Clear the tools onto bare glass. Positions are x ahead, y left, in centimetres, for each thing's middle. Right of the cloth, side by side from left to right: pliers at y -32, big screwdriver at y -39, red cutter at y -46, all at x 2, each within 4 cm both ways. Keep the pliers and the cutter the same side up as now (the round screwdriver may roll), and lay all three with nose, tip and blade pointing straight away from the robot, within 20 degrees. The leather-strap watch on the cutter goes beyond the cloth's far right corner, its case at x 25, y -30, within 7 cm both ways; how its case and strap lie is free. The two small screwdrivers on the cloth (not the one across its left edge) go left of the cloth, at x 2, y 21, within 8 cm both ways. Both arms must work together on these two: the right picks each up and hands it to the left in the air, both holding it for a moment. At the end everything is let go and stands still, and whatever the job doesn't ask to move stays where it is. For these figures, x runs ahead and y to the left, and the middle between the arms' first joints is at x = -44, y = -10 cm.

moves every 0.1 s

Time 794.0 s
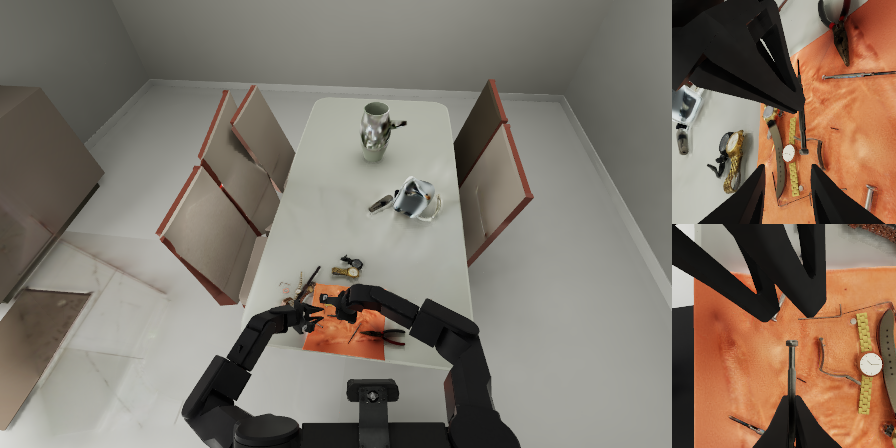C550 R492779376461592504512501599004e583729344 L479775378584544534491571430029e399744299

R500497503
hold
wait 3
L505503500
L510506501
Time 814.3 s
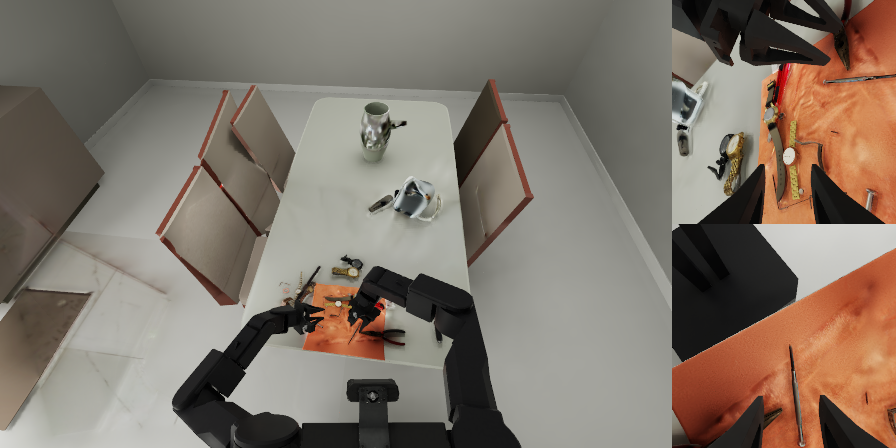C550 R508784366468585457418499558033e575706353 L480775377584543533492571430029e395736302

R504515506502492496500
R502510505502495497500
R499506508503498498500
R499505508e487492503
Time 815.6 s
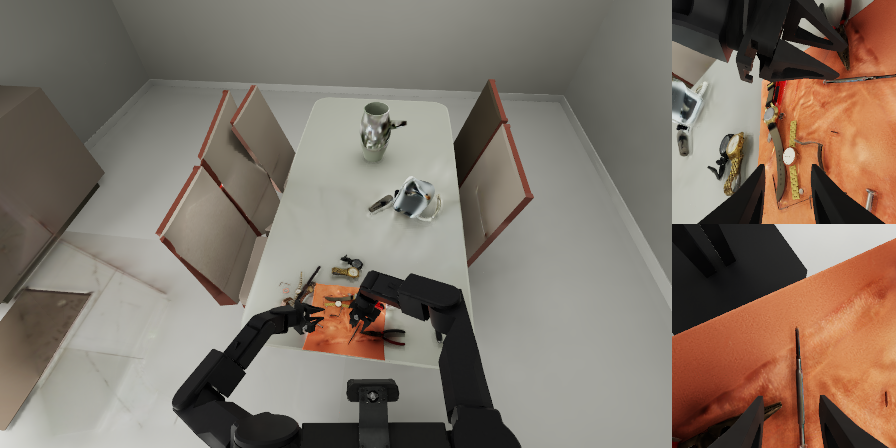C550 R510791368472586456415500553033e567704355 L480775377584543533492571430029e395736302

R498500504
R498499503
R500499503
R501499503
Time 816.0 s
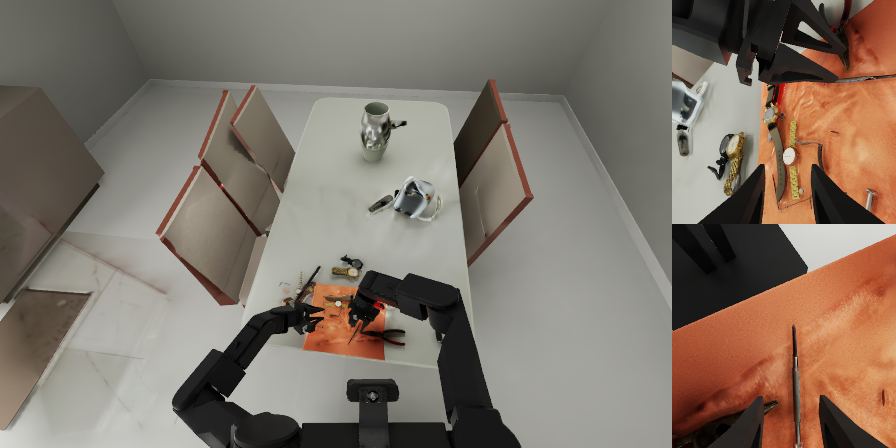C550 R509791369473586457415500552033e566704355 L480775377584543533492571430029e395736302

hold
hold
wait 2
R499503500500500500491
R499507501499500500491
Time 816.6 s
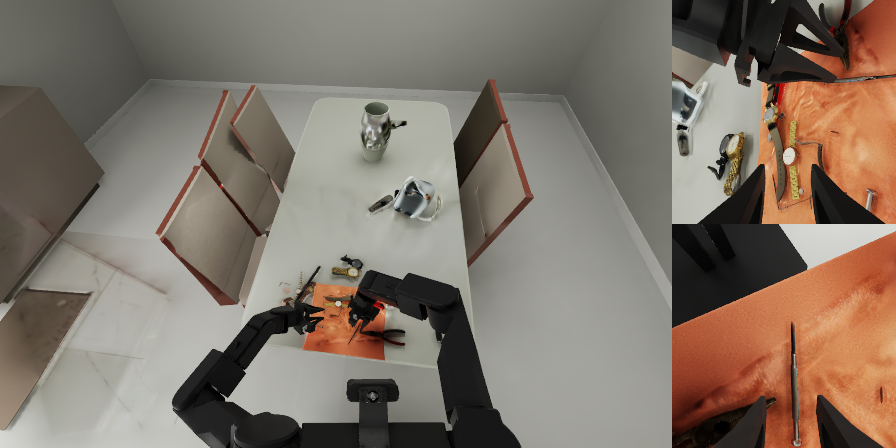C550 R509791370474586457415500552030e566704355 L480775377584543533492571430029e395736302

R499511502499500499490
R500513503
R500511500
R502511498
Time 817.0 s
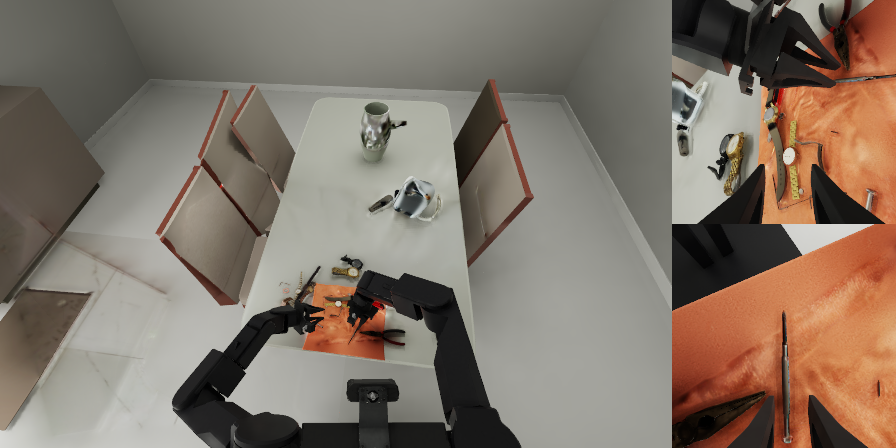C550 R508794372474587458414500552020e562704355 L480775377584543533492571430029e395736302

R502510498
R501510499
R500509498
R500509498
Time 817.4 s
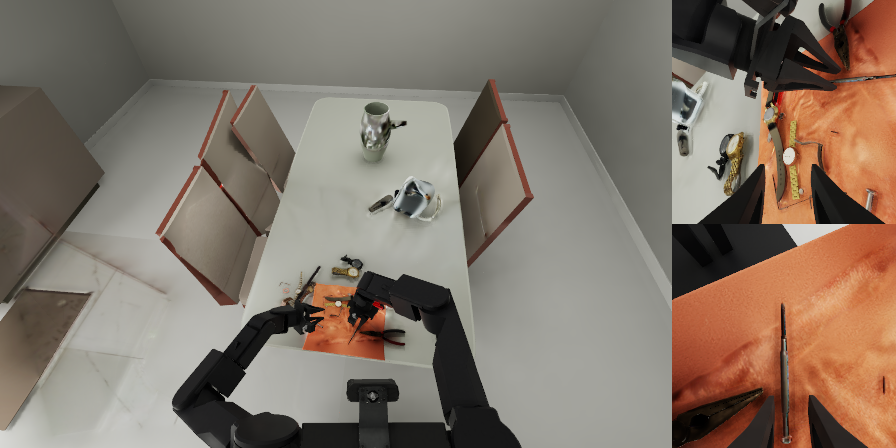C550 R509796373474587457414500552020e561705355 L480775377584543533492571430029e395736302

R500510498
R501510498
R501509497
R501507496499500500480
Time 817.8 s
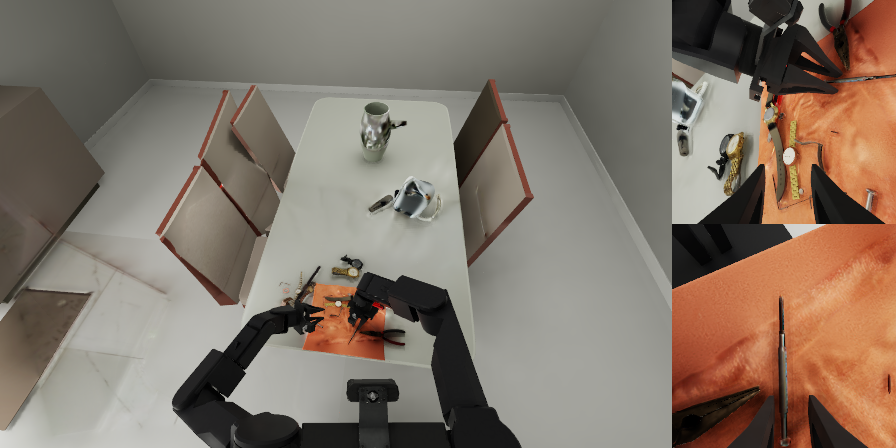C550 R509798373474587457414500552014e559706354 L480775377584543533492571430029e395736302

R500505496499500500480
R500504496499500500493
R500504496
R500504495
R500504496
R499504495
R500504496
R499504496
R500504496
R500504496
R500504496
R500504496
R500504496
R500498496
R500493496
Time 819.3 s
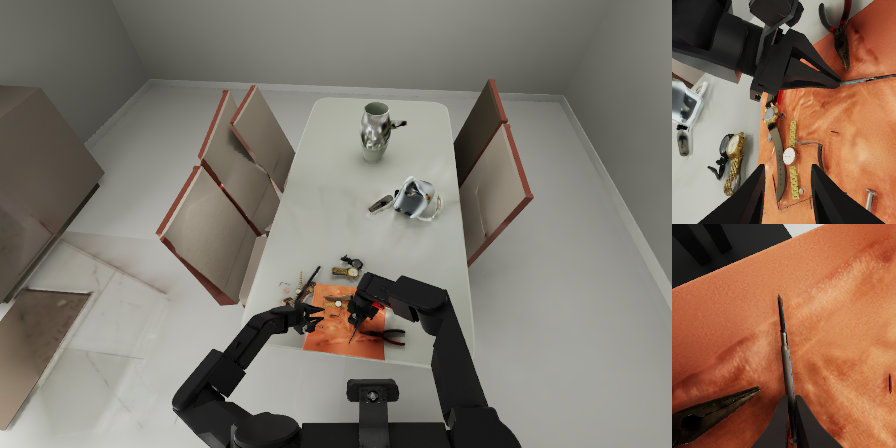C550 R509798373474587457415500552005e559707354 L480775377584543533492571430029e395736302

R499479498
R498466499499501501496
R497460506501508502496
R496463510502514502496
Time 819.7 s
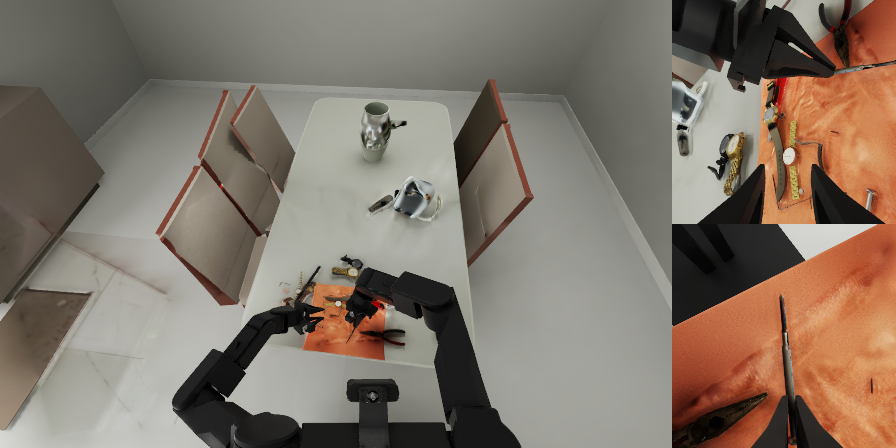C550 R508789372474587459418503558004e564704355 L480775377584543533492571430029e395736302

R493475506501517504496
R490485504500519504496
R489491501499520504496
R490491505499520503496e521515493
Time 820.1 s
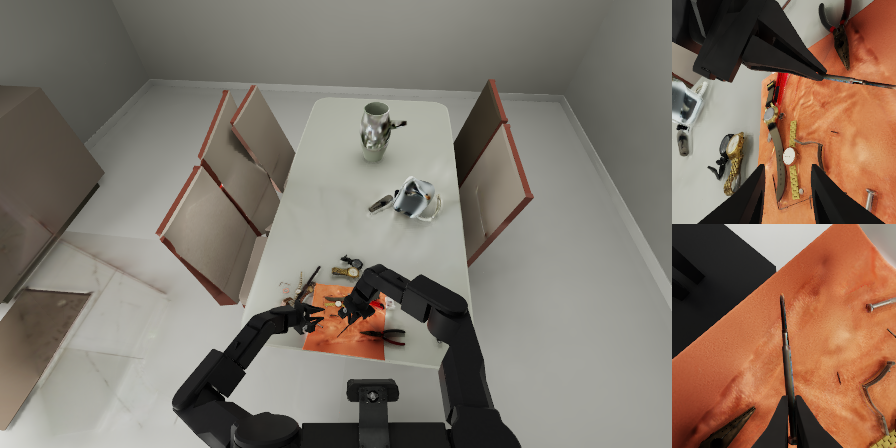C550 R501784371462586467436501577004e573711352 L480775377584543533492571430029e395736302

R494489509500521502496e520503496
R502492513502520498496
R502492508501519499497
R497493502501518500497
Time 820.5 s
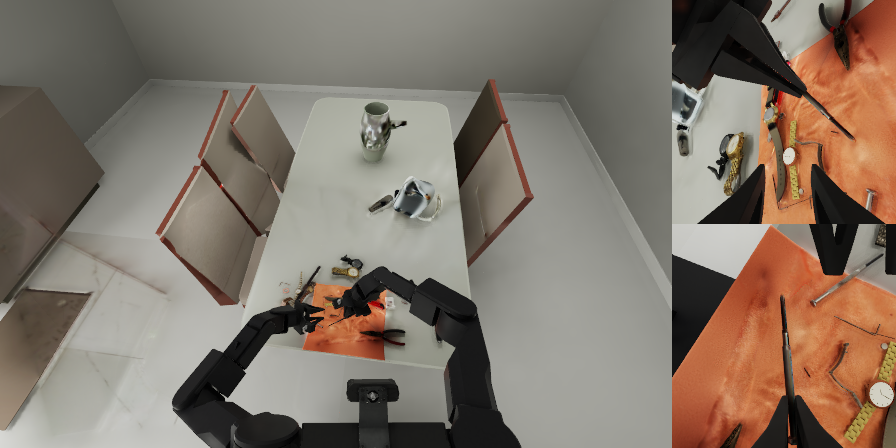C550 R498781377454587482463500593004e579714351 L480775377584543533492571430029e395736302

R493494496500517501497
R493492496500517501497
R497493497500509501497
R496489498500507502497
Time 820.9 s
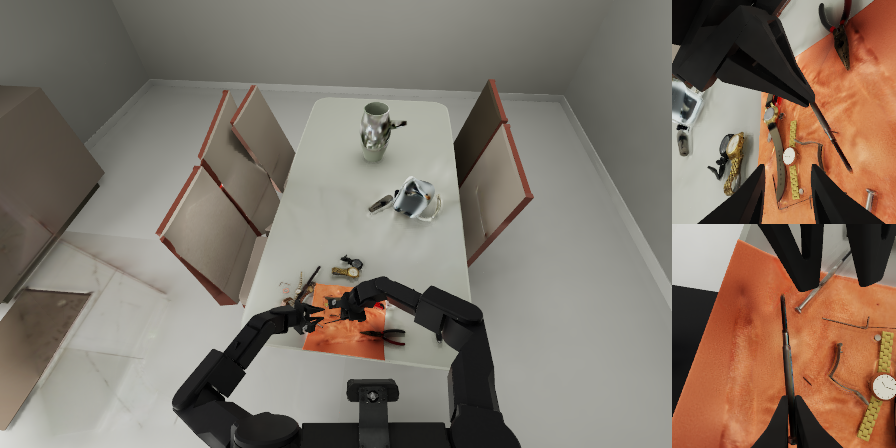C550 R495782375452587491483501599004e584717348 L480775377584543533492571430029e395736302

R496489504501512502497
R495489502501512502497
R496491499500512502497
R495489500500513502497
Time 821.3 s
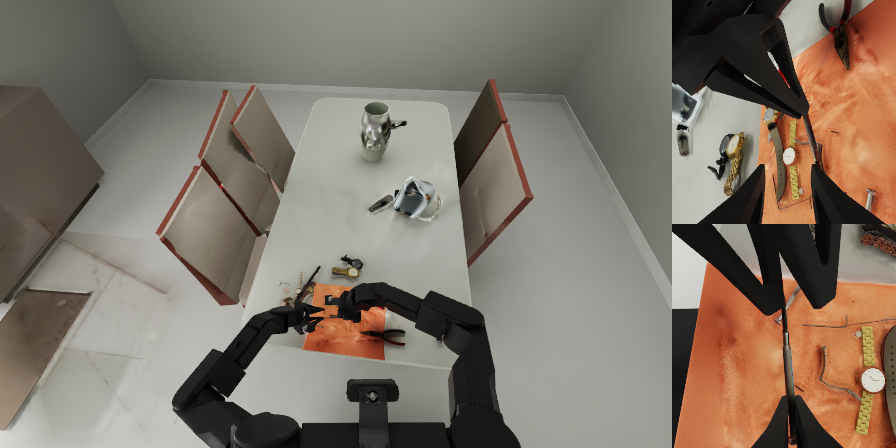C550 R493781377451587501502500600004e585721347 L480775377584543533492571430029e395736302

R497489500500510502497
R499490500501506502497
R501492502501506501497e507507495
R503492502501504501497e506505496
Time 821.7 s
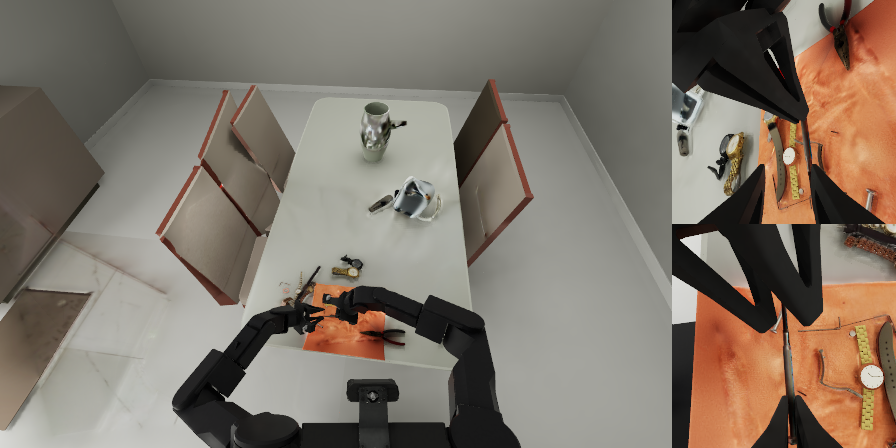C550 R491780376451587505512501599004e586723345 L480775377584543533492571430029e395736302

R503493502
R504493503
R505493504
R505493504
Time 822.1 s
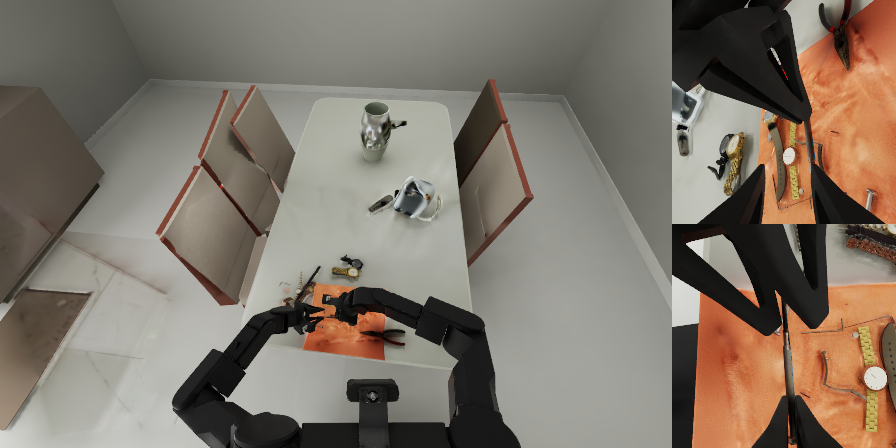C550 R491779376450587505512501599004e586724345 L480775377584543533492571430029e395736302

R505493505
R503495504
R501497502
R500497501
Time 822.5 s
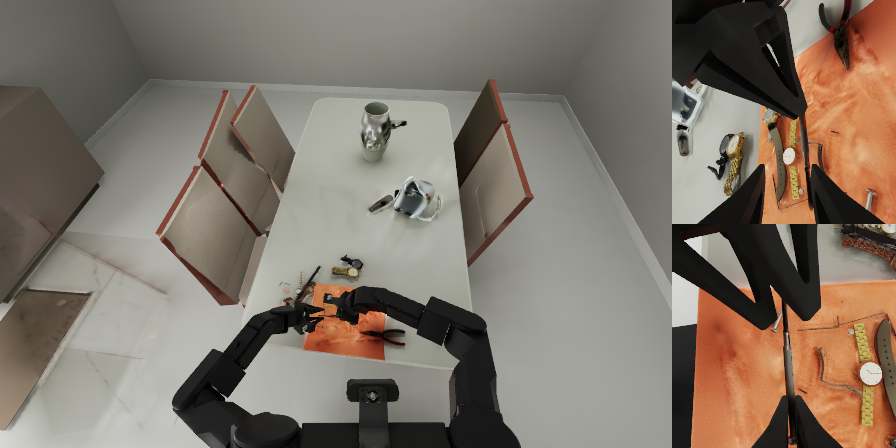C550 R492779376450587506513501599004e587724345 L480775377584543533492571430029e395736302

R500497502
R500498502
R501498502
R501499501
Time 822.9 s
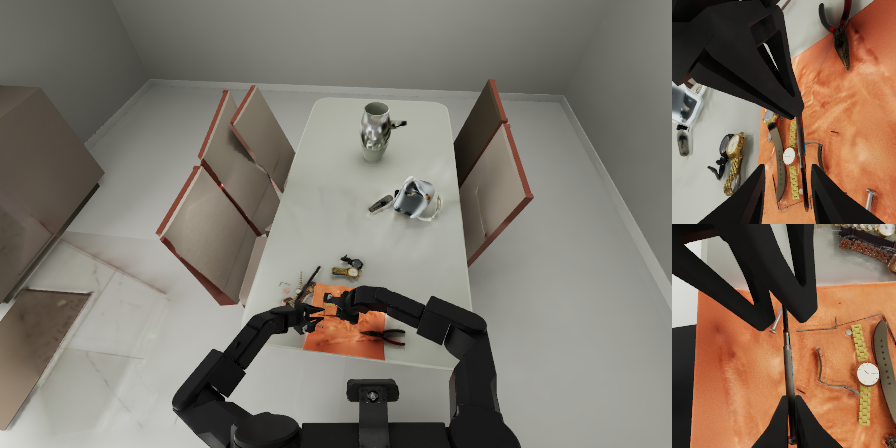C550 R492778376450586506513500599004e587724345 L480775377584543533492571430029e395737302

hold
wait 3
L504503501
L508506501
L511509501
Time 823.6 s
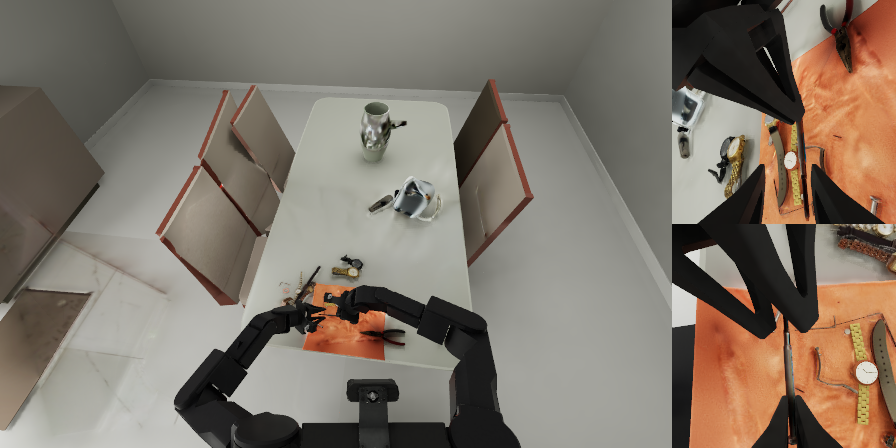C550 R492778377450586507513500599004e587724345 L481775378584543534492571431029e396737302

L510510501
L506511501
L502511501
L502510501
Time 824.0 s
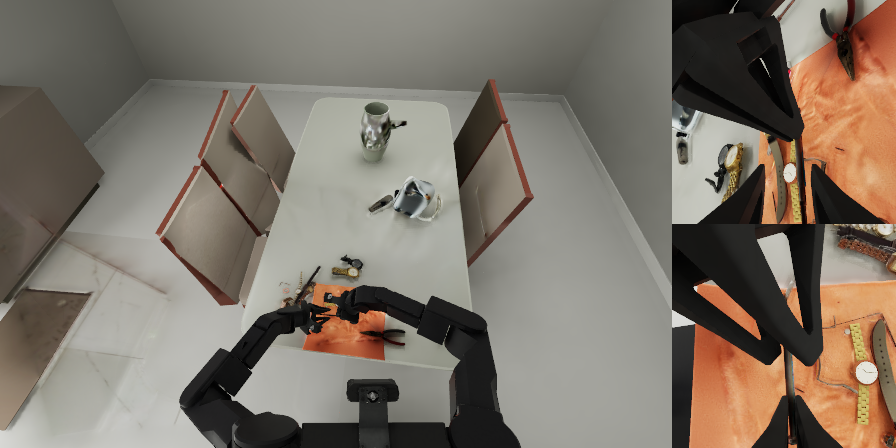C550 R492778377450586507513500599004e587724345 L485776378585542533492572431029e398739304

L503511501
L503510501
L501509501
L499508501
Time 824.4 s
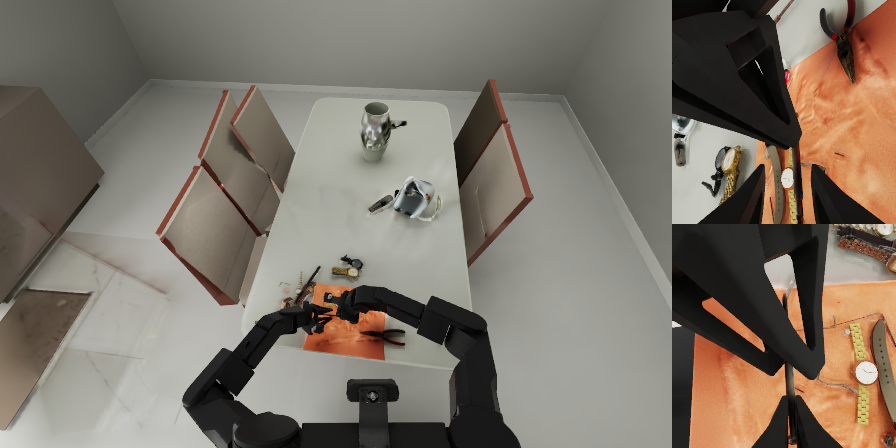C550 R492778377450586507513500599004e587724345 L487777378585542533492572431029e399740304

L498507501
L499507500
L498506500500499501471
L498506500499499501471
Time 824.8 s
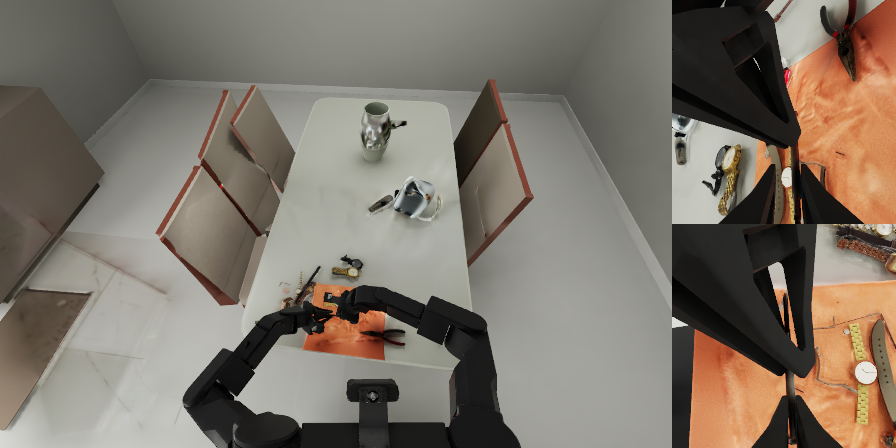C550 R492778377450586507514500599004e587724345 L487778378584542534492572431010e400740304

L498506499499500501484
R499502498 L498503501
R499502498 L498504501
R499502498 L498504501
R499502498 L498504501
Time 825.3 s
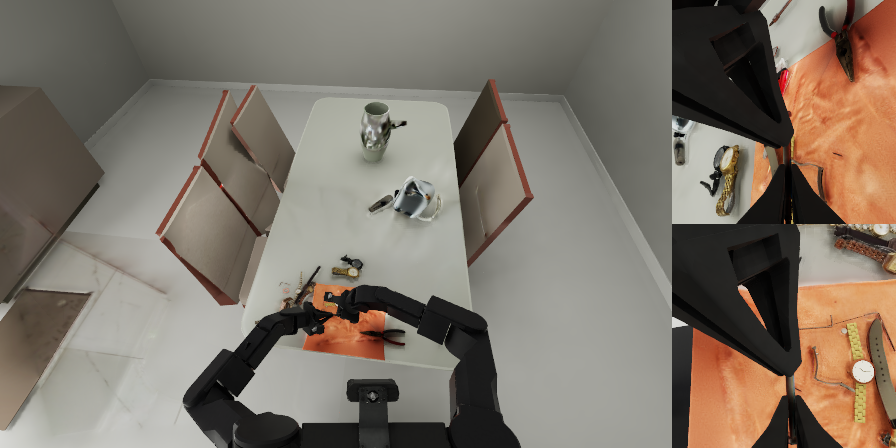C550 R492778377450587507514500599004e587724345 L487778378585542533492572431004e400741304

R499501498 L498504501
L498504500
L498503501
L498502501
L497502501
L498502501
L498502501
R499499500500499500524 L498501501
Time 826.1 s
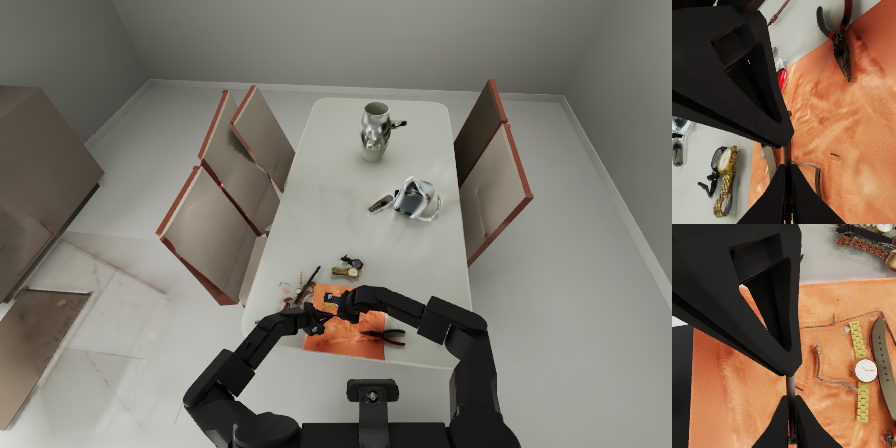C550 R492778377451587507513500599007e587724345 L487779378584542533491571431004e400741304

R499499500500499500524 L498502501
R500499501500500500518 L495500501498499500496
L495493500497500499496
R502500503 L482493501491499500496
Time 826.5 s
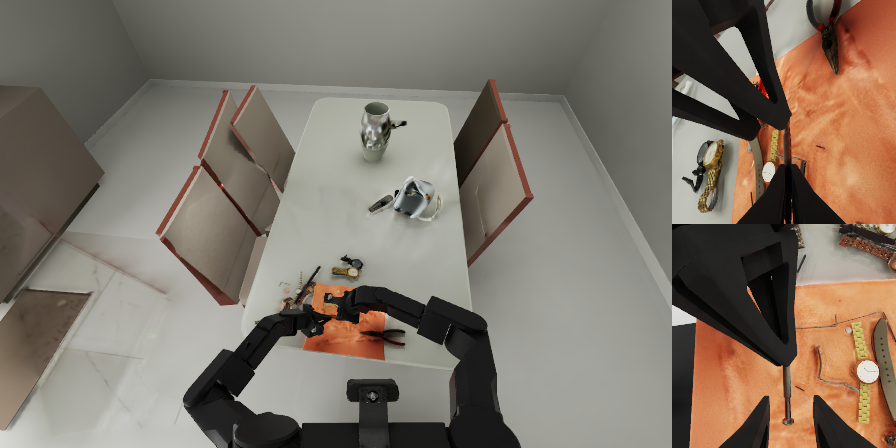C550 R492778376450587506513500599026e587724345 L486782376583546530490566425004e399740304

R503500504 L467494505487497502496
R503500504 L469492510493496502496
R507501508500502500514 L470492510494496501496
R511501512500502501514 L471494505490497500496
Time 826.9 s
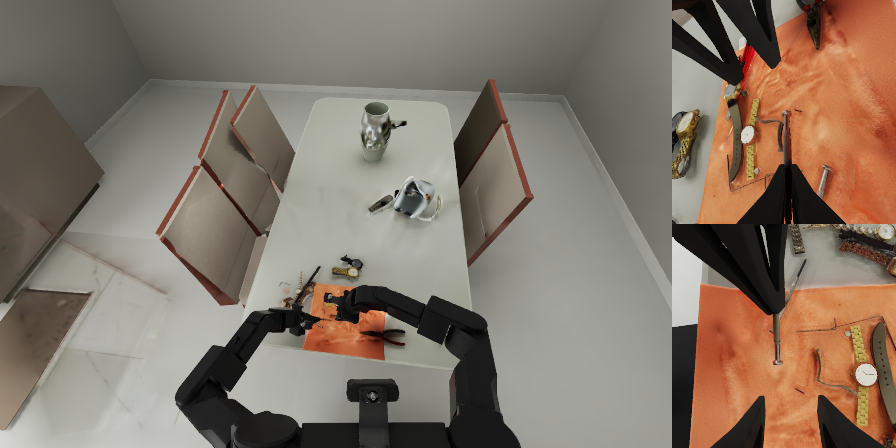C550 R492778377449586506511500599035e587723345 L474784376581554524490552415004e396735305

R515502515500503500509 L464495508490497501496
R521503521499504499515 L459497509490496502496
R522503523499504500514 L460500507488496502496
R522503526500505500509 L464503505488497501496
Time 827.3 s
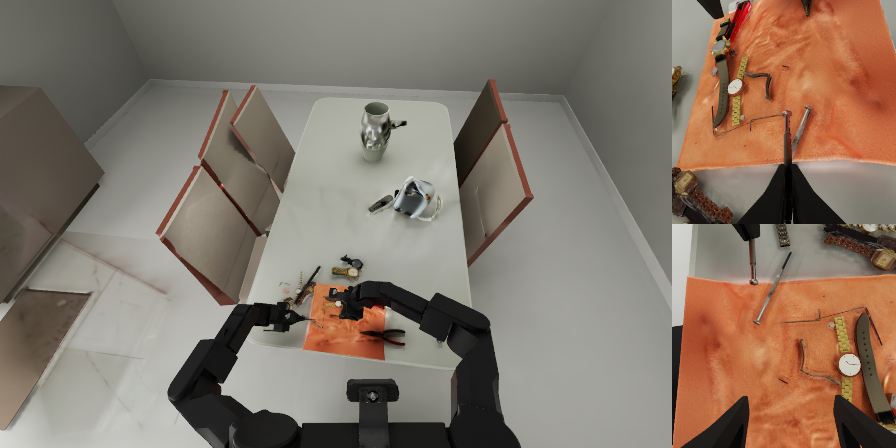C550 R495778381448585506512501599052e589722345 L461785377578560517491538408004e393730307

R523506525500505500515 L465505506488496501496
R523508525500504500514 L463507506488496503496
R524510525500504499508 L462508506489496503496
R520507521500504498500 L475503505494497501496
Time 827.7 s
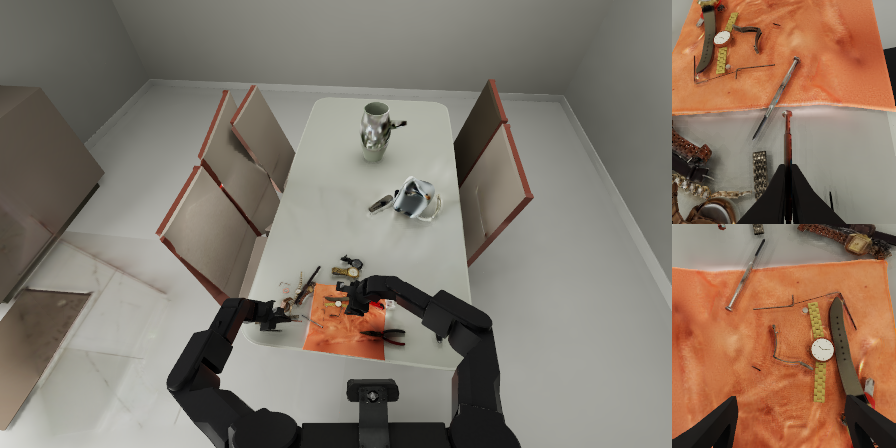C550 R501780388447585507514501599065e590721345 L447790378576565508494519402004e393725312

R518509519500504499500 L479504505494498502496
R515510517 L481505502492499501496
R517512518500503498500 L481504506492497501496
R514510516500503498500 L488503505494498501496
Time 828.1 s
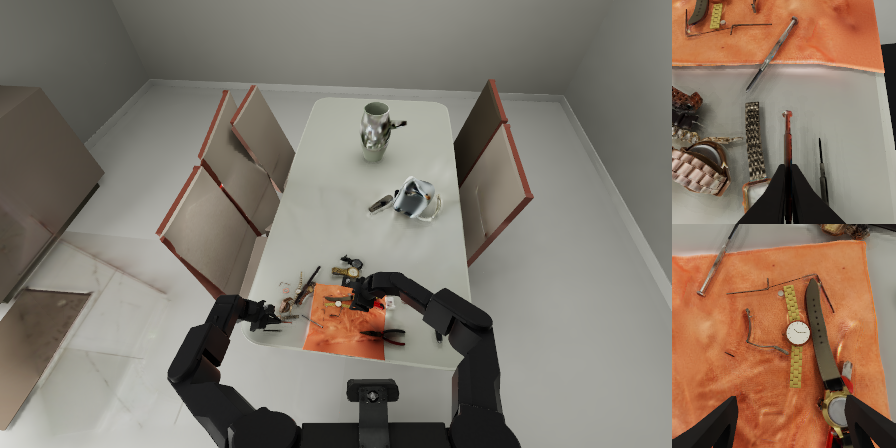C550 R506783394447584508517501599065e590720346 L437793377574568503497507400004e395721316

R509506512 L495502504496500500496
R505507508 L498501504497500499496
R503509506 L499502505498500499496
R502509506 L500502504499500500496
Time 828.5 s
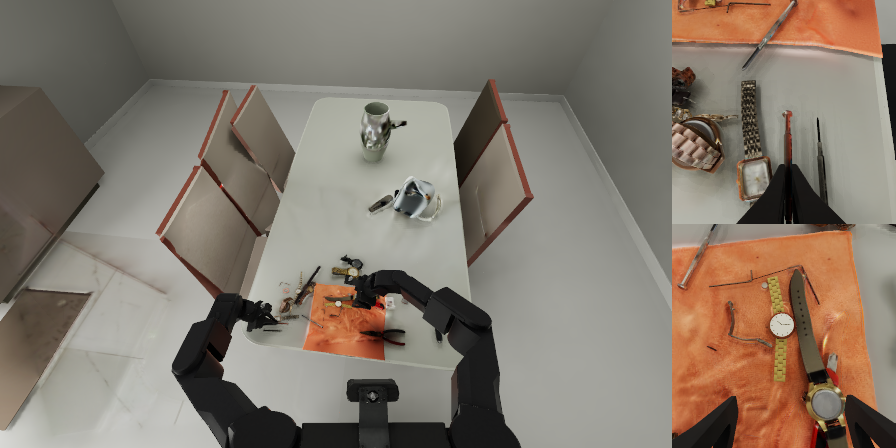C550 R508784396447584509518501598065e589720346 L434796377573568499498501400004e397720319

R503510506500501499500 L501502504499500500496
R502507505e496505499 L503499504
R502508503 L505500505
R499508503 L506501505
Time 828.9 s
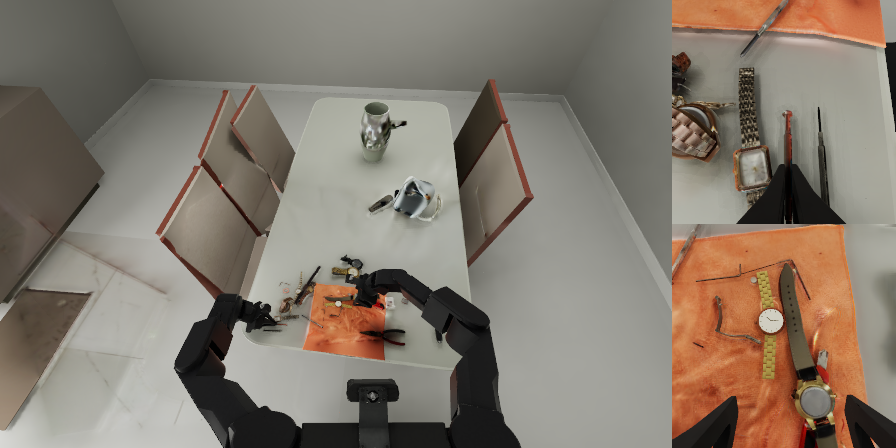C550 R508785399447584510518499598065e588720346 L433798377573569499499500400004e398720320

R499510500 L506500504
R500509499 L506500503
R500507498 L506499502501501499514
R500507498 L506498502500501499513
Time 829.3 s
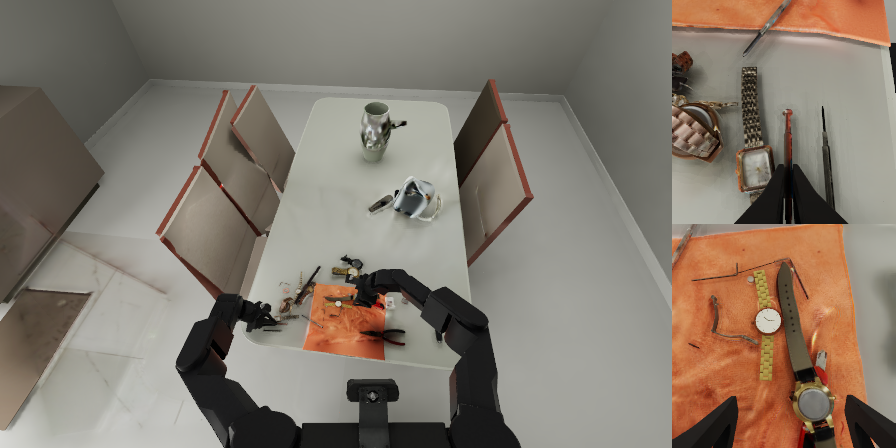C550 R508786399447584510518499598065e587720346 L433798378573568499499500400006e398720321

R500507498 L506497502501501499511e502496504
R500507498 L506497503
R499505498 L505498501
R499502500 L503497501
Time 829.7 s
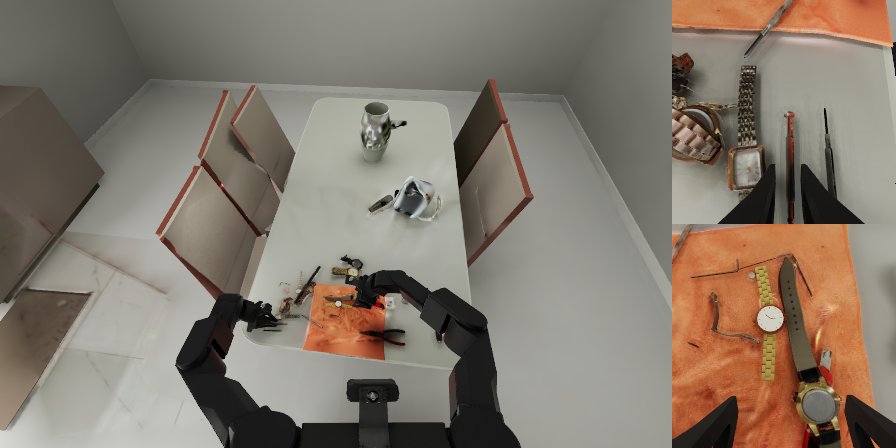C550 R508788398447585510518500598065e587721346 L434798378573569499498501400016e399720322

L503497501
L503498501
L503498501
L502498501
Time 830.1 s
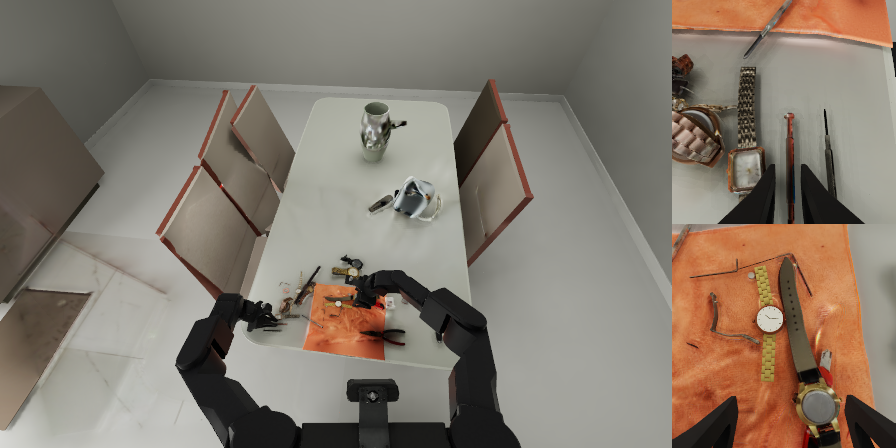C550 R508788399448585510518500598065e586721346 L434798378573569499498501400016e399720322

L501498501
L500499500
hold
hold
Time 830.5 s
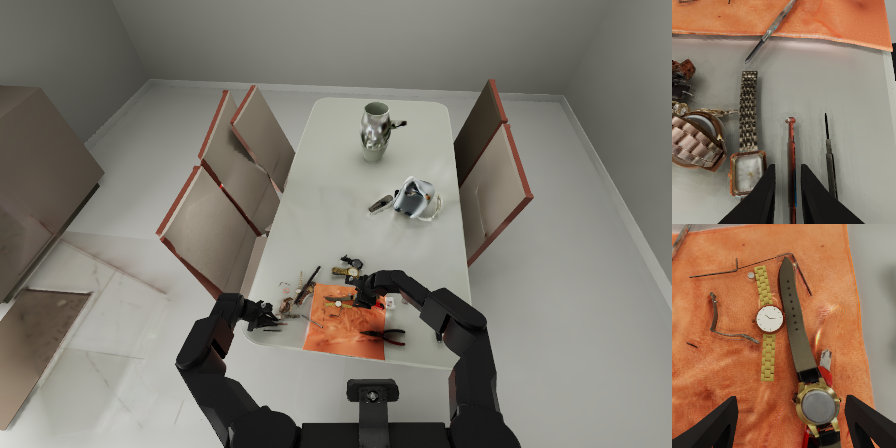C550 R508788399448585510518500598065e586721346 L434798378573568499498501400016e399719322

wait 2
R503504504500501500493 L500496500
R506509508500502500494 L500491500
R507515510499502500491 L496479500
R505517510499502500495 L490468502
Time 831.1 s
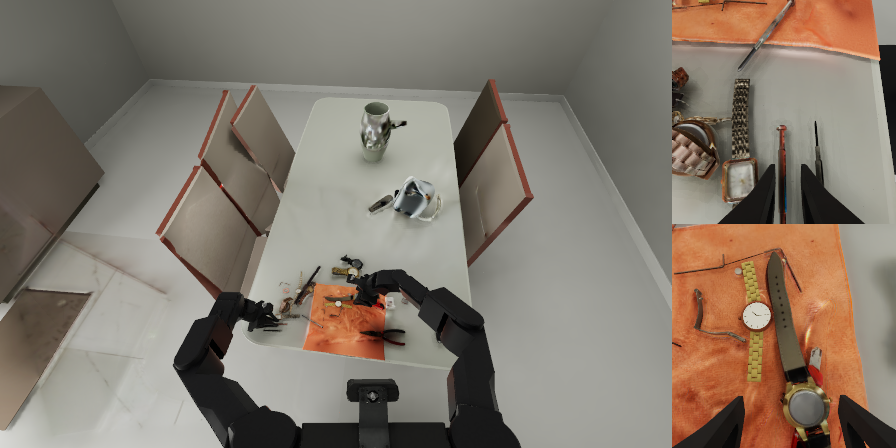C550 R509791402446584510520500598056e584721347 L435794377573569497497499400016e397718321

R504516508 L484460505
R503514505 L482460506
R503510502 L486471504
R503506501 L489481503
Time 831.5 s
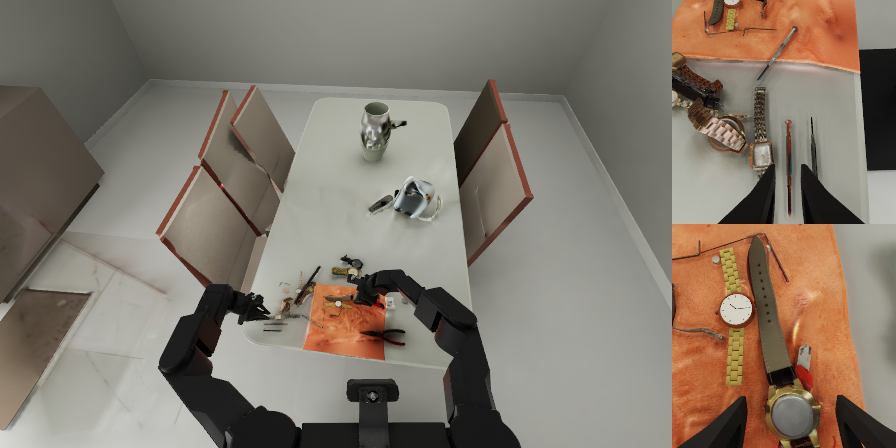C550 R510795403447584511521501598054e580722347 L429783378573568499498501400016e392711318

R502503500500500499460 L494492500e498489502
R501503499500500499460 L496497501e499492502
R500502499500500499461 L494501499
R500502498500500499467 L496501499
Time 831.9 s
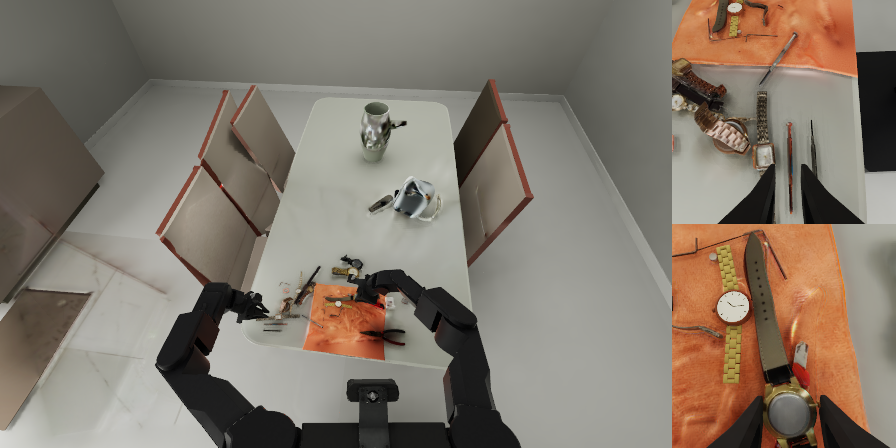C550 R510795404447584511521501598034e580722347 L429780379574568499498501400016e392709319

R499501498500500500467 L497501499
R500501498500499500467 L496501500
R500496498 L497500500
R501491499 L497501500
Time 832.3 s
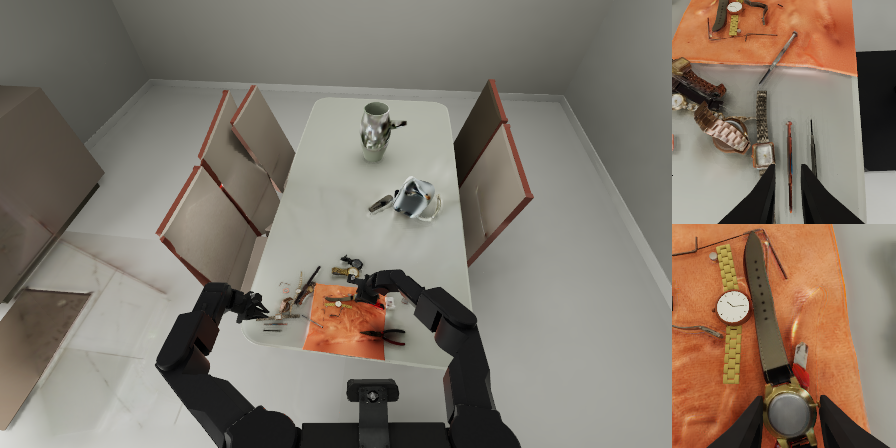C550 R510795403448585510521501598034e581722348 L429780379574568499498501400016e392709319

R501482500 L497501500
R501476502 L498500500
R504475505
R504475508
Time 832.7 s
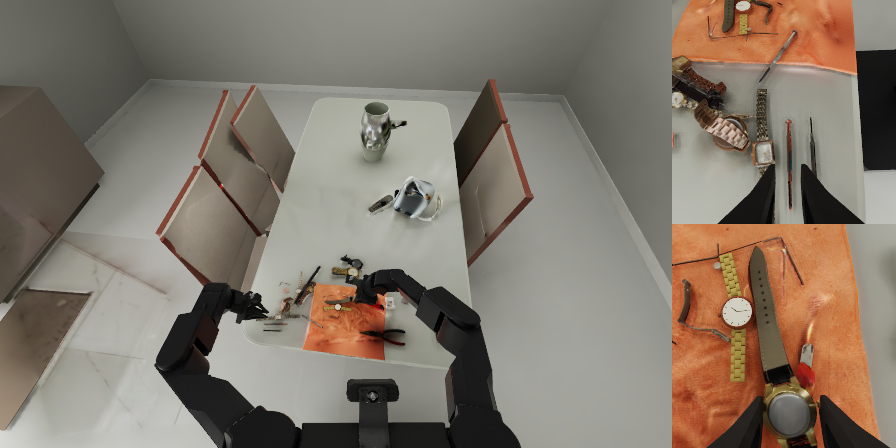C550 R509791401449586508519502598034e583721347 L428780378573568499498501400016e392709319

R502479508502502502490 Le501493504
R502482507 Le501492504
R503483506 L498500499
R505481507
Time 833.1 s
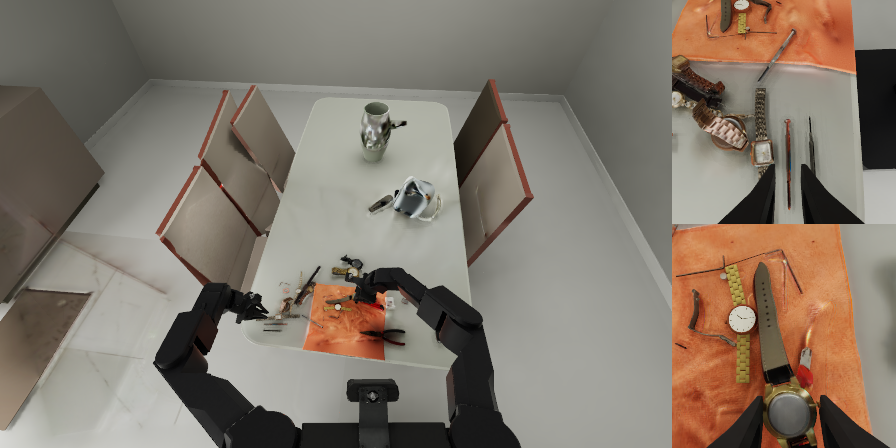C550 R509788401449586508519502598034e584720347 L428780378573568499497501400016e392707319

R505480508
R504480508
R503482508
R503485507
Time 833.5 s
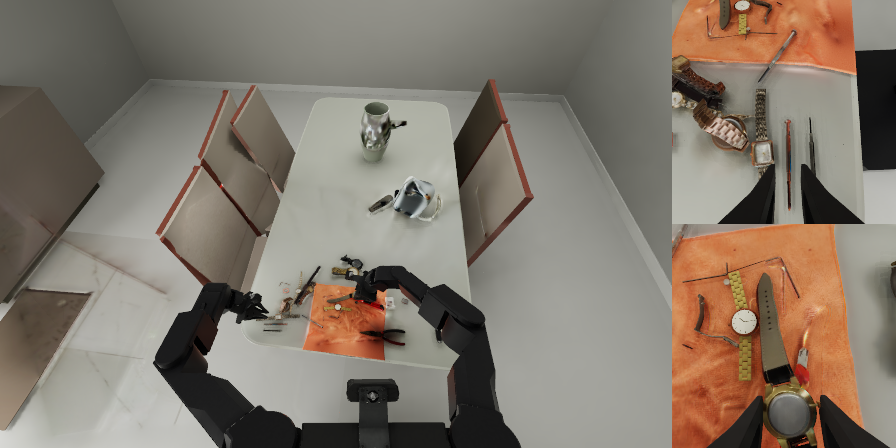C550 R509786401449585509519502598034e585719347 L428780378573568499498501400016e392707319

R504488507
R504489507
R505489507
R505490507
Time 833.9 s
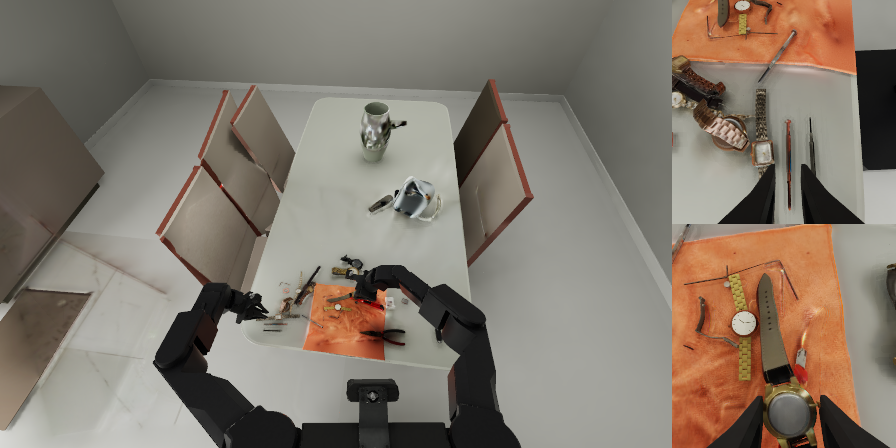C550 R509784402448585509520501598034e586719347 L428780378573568499498501400016e392707319

R504492506
R501495503
R499498501
hold
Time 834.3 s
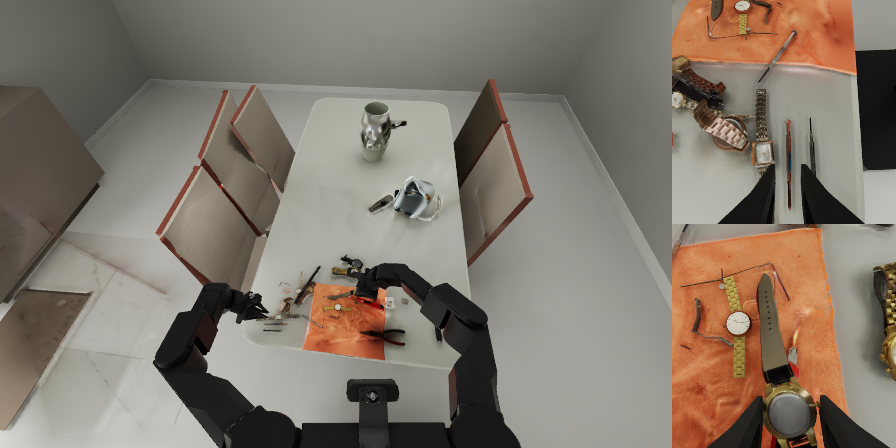C550 R510783403448585511521501598034e587718347 L428780378573568499498501400016e392707319

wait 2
R505496503500503500490
R509493505500506500490
R520488510500512500490
R529487513500516500490
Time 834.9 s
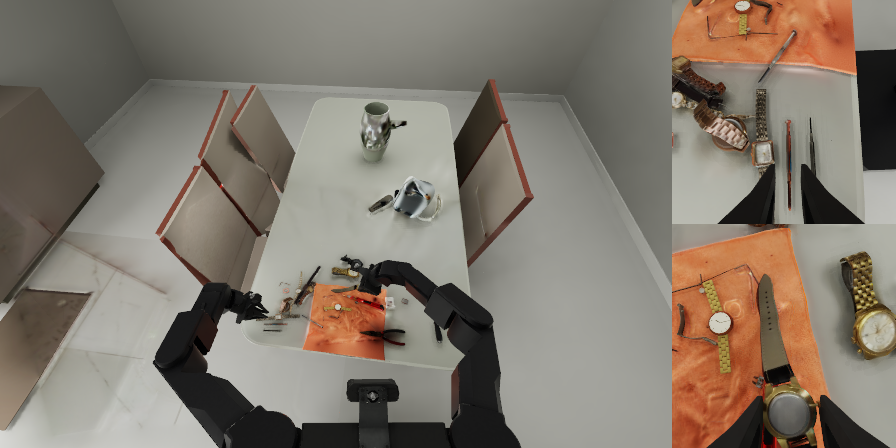C550 R515779407450585518534500594034e591718346 L428780378573568499498501400016e392707319

R521493507500510501490
R521500506500510501490
R524505508499514500490
R521504505498511500490
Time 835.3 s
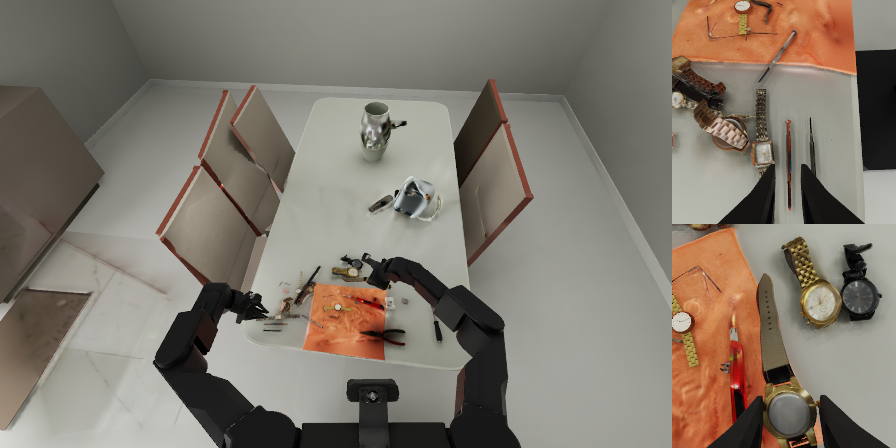C550 R524776413454584527550500587034e597718344 L428780378573568499498501400016e392707319

R527505508499512500490
R529504512499515500490
R524506507499511500490
R526507508499512500490e508509492
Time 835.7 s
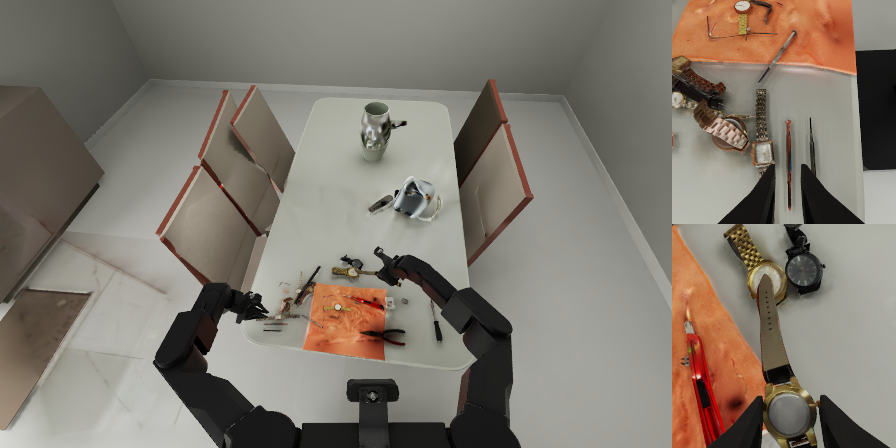C550 R534776417459584534563500577034e601718341 L428780378573568499498501400016e392707319

R529507511499515500490e507511492
R525507508499512500490
R528511510499512499490
R532514514499515499490
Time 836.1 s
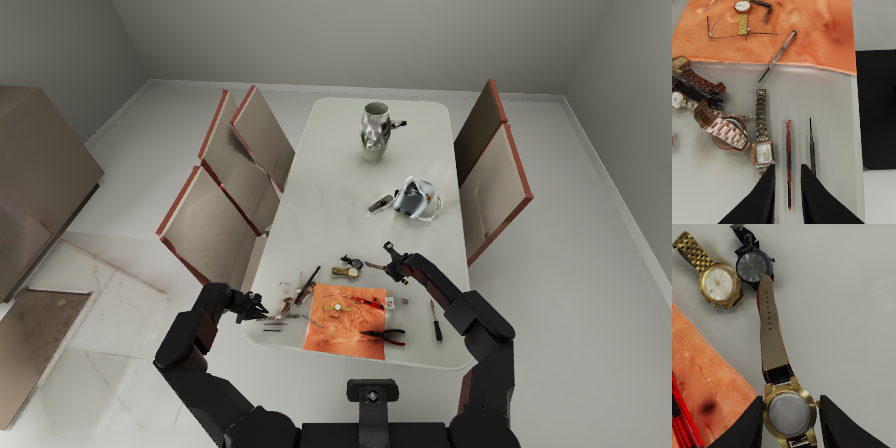C550 R543776423465584542578501563034e603720339 L428780378573568499498501400016e392707319

R530517512499514499490
R529524511498514499490
R528529512498515499490
R521525508498512499490
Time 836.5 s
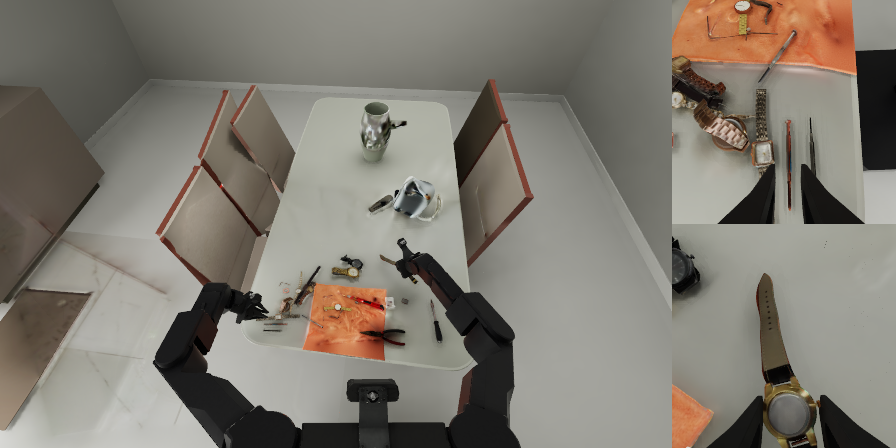C550 R556781429475584548589500546034e603722339 L428780378573568499498501400016e392707319

R505528503498506499490
R497528502499502500490
R497525500
R501526497497501499490
